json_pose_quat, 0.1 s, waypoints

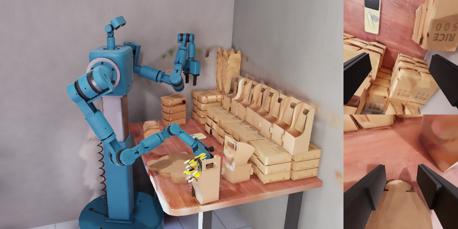R 587 -171 41, 74 11 -67, 14 -99 -1, 40. L 422 400 335, 0 0 -100, -66 75 0, 72. Camera 512 -1778 896, -9 93 -34, 99 10 0
{"right": {"position": [0.587, -0.171, 0.041], "rotation": [0.032, -0.911, -0.061, -0.406], "gripper": 0.040}, "left": {"position": [0.422, 0.400, 0.335], "rotation": [0.001, 0.353, -0.936, -0.002], "gripper": 0.072}}

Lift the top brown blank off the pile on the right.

{"right": {"position": [0.587, -0.171, 0.032], "rotation": [0.034, -0.912, -0.062, -0.404], "gripper": 0.039}, "left": {"rotation": [0.001, 0.353, -0.936, -0.003]}}
